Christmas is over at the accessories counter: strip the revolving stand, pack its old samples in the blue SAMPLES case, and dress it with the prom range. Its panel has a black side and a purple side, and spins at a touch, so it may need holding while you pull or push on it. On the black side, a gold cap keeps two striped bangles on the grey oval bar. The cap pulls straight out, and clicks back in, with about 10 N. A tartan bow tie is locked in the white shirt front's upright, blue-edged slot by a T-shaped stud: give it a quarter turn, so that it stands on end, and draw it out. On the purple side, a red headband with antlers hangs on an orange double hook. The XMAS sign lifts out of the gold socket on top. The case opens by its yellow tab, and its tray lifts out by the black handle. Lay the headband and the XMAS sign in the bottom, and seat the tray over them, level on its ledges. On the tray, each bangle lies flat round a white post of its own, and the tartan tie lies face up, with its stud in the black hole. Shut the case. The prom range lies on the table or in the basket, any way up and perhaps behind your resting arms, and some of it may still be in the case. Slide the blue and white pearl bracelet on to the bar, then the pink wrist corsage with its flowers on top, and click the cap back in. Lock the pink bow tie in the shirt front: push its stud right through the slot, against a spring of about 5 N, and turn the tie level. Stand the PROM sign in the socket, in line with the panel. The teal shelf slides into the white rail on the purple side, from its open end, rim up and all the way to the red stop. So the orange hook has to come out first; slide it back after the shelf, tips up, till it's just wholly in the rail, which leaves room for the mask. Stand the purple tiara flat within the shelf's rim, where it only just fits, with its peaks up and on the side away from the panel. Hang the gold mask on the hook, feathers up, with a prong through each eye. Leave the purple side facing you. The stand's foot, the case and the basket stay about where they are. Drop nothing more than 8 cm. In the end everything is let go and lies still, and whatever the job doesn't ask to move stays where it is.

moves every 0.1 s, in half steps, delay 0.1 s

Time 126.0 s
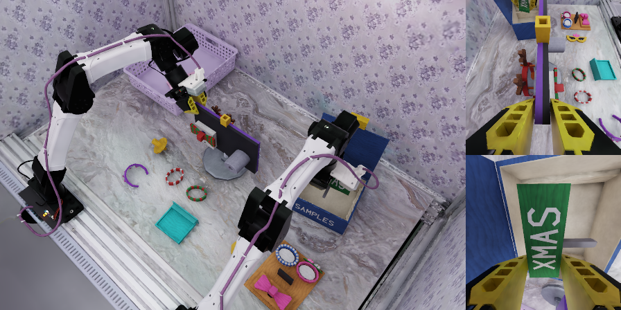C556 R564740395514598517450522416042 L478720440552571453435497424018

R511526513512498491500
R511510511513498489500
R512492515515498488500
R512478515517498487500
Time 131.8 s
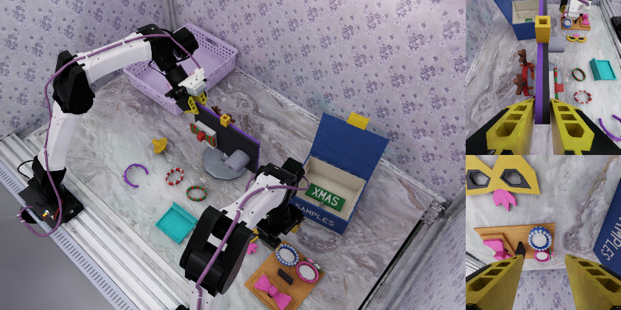C556 R536745350522596482570497571058 L478720440552571453435497424018

R505518496494494500500
R503512497494496500500
R502510495494498500500
R502510495494498500500
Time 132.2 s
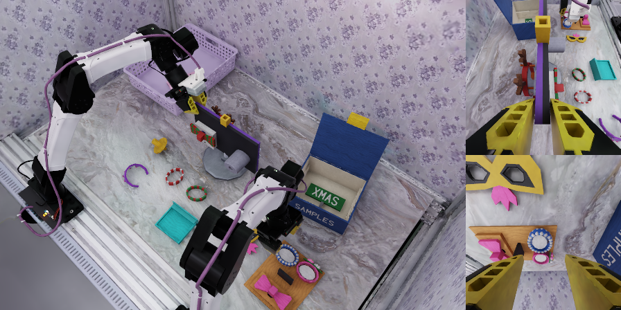C556 R536747350523596482567498574058 L478720440552571453435497424018

R502510495
R502510495
R500510496
R499510496
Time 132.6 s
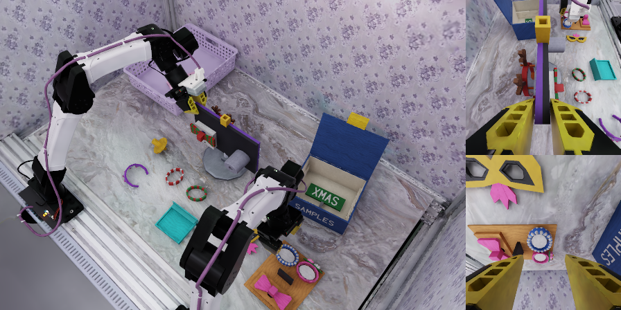C556 R536746350524595482567498575058 L478720440552571453435497424018

R499510496
R499510498
R497508499
R497504499
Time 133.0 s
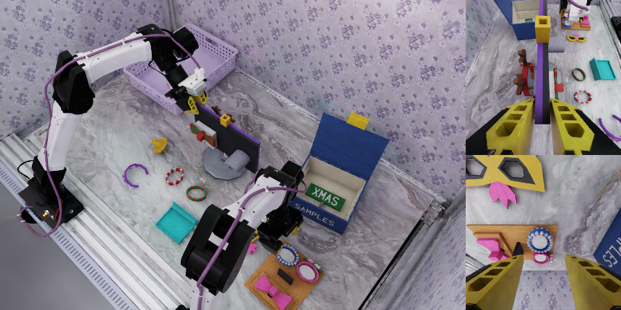C556 R536747349523595480567499575058 L478720440552571453435497424018

hold
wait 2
R500514494499500496500
R504526488497500493500
R506530487497500493500
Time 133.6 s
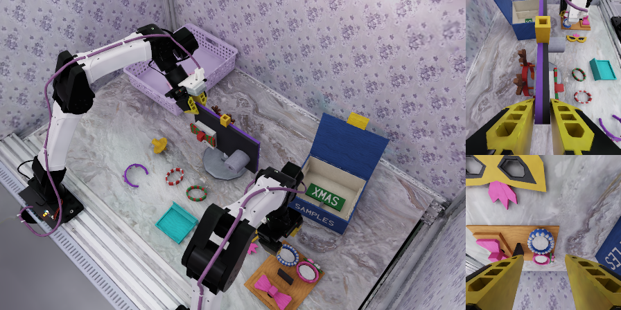C556 R536749348523595479567500575058 L478720440552571453435497424018

R510522494502502493500
R513516499502502495500
R509514496
R509510496
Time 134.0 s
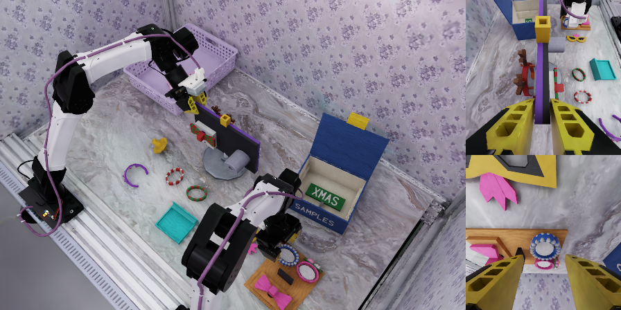C556 R536753347525594478567500575058 L478720440552571453435497424018

R507508497
R506502500
R506502500
R506502498
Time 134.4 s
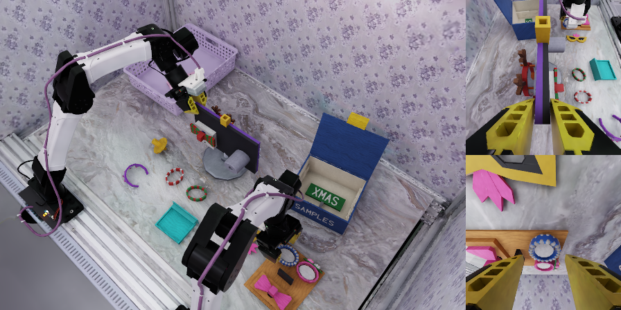C556 R536754346525594478567499574058 L478720440552571453435497424018

R506502498
R504502499
hold
hold
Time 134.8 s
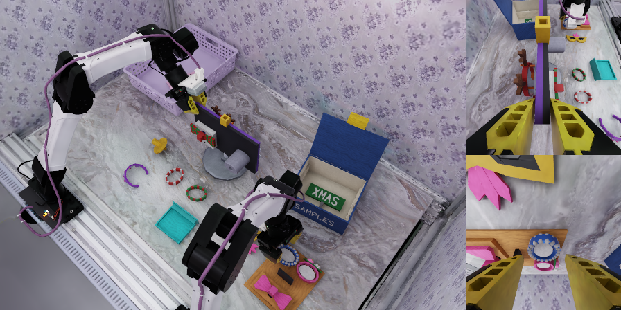C556 R537754346526594478567499574058 L478720440552571453435497424018

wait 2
R504506499
R506510500501500497500
R506514500
R506514500
R506514500500500500500
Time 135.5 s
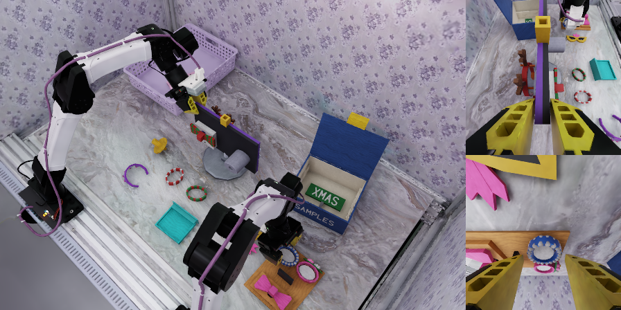C556 R537756346526594478567499574058 L478720440552571453435497424018

R505512496
R503508497
hold
hold
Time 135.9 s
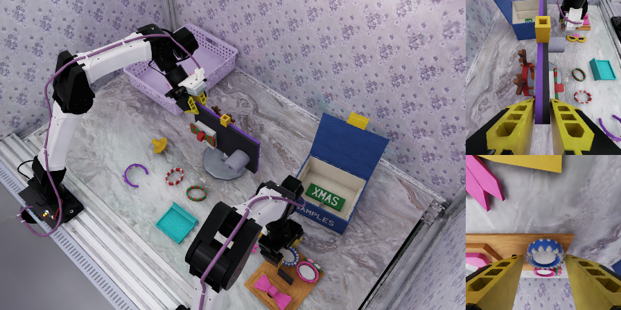C556 R538758345526594477567500574058 L478720440552571453435497424018

hold
hold
hold
hold
R500500500500500500460
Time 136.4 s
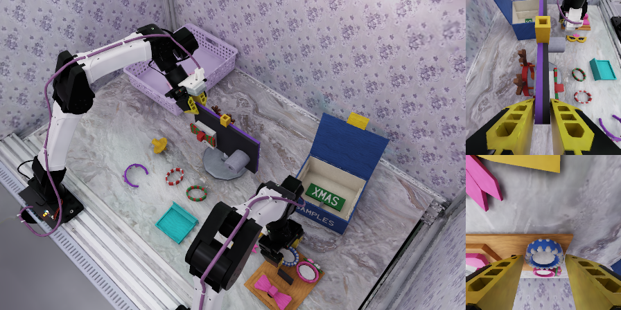C556 R538758345526594477567499574058 L478720440552571453435497424018

R500498500500500500460
R500500500500500500460
R500500500500500500460
R500498500500500500460
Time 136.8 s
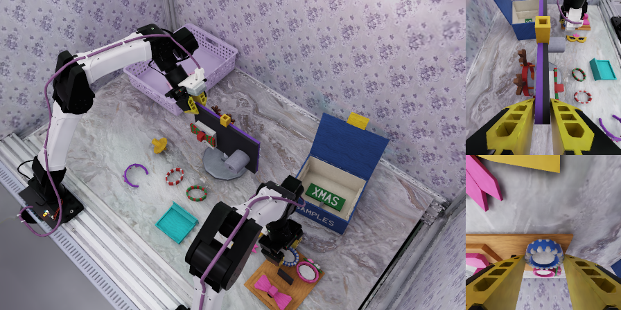C556 R538758345526594477567499574052 L478720440552571453435497424018

R496486495496500501490
R492472490495500504490
R495458491
R499446498498500501490
R501442504
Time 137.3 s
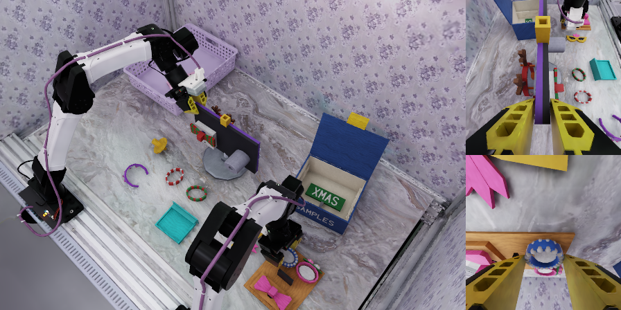C556 R537757344525594476567502574052 L478720440552571453435497424018

R504444505505500496490
R501452504
R501460502
R501466502
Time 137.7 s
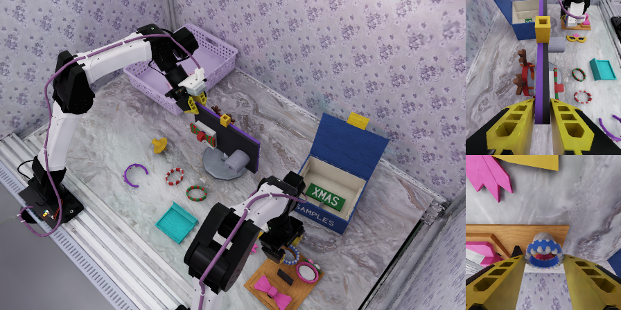C556 R538753345525594476567501574052 L478720440552571453435497424018

R501468504
R501468504
R501468504
R501472504
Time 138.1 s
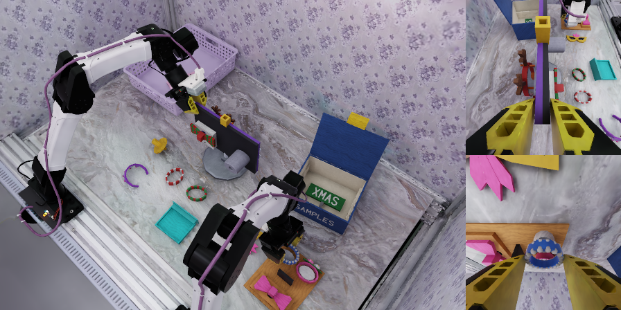C556 R538752345525594476567501574052 L478720440552571453435497424018

R501482502
R500494500
hold
hold
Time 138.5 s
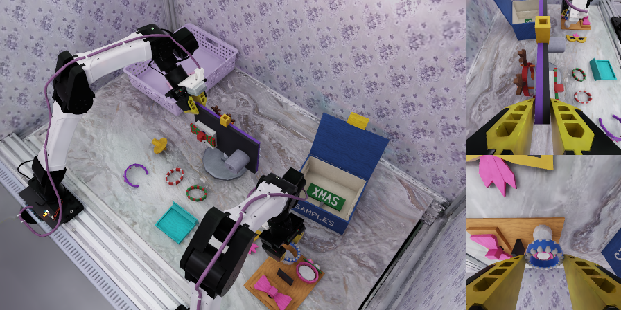C556 R538749345526594478567499574052 L478720440552571453435497424018

hold
hold
R497486531511506468490
R492470563523512436490
R450458600542506413490
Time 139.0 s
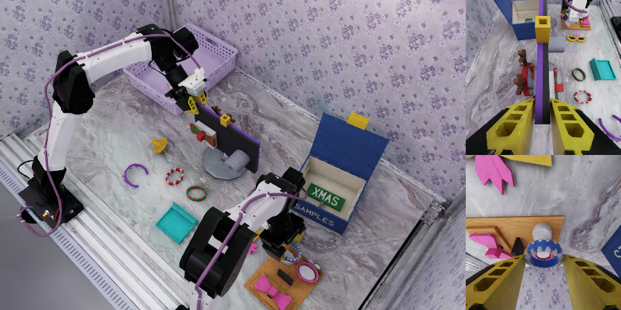C556 R537747347535591478567492574052 L478720440552571453435497424018

R417452624559500407490
R398450631579498410490
R398444637595498417490
R395442634608500431490
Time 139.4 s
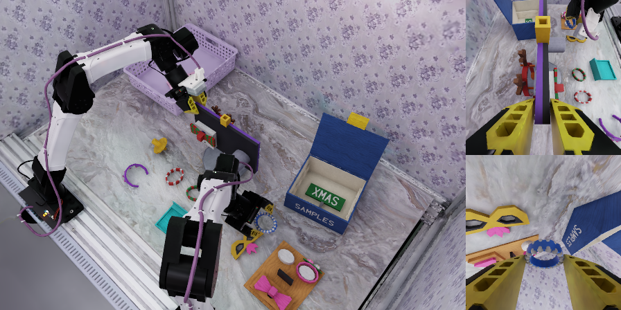C556 R520742364567574502548454575052 L478720440552571453435497424018

R391438636617498442490
R395448623612496457490
R398466609602494470490
R431486584578496481490
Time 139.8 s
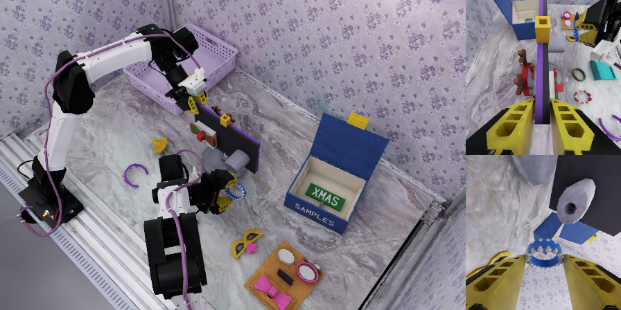C556 R498734386581540542521412543052 L478720440552571453435497424018

R459498567559498486490
R496500546538504492490
R517502534525508493490
R518502519518506495490
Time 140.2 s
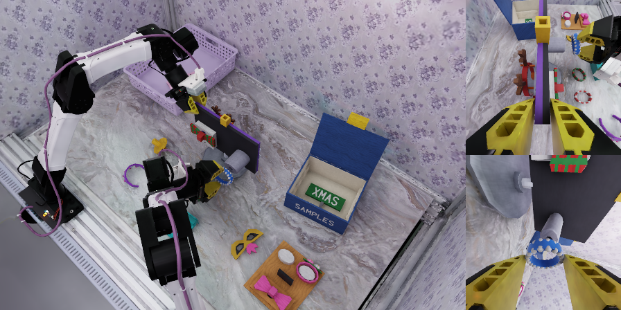C556 R494734394582527551516405526052 L478720440552571453435497424018

R515504511514506497490
R508506505510504498490
R505510502508504499490
R505512502508504499490
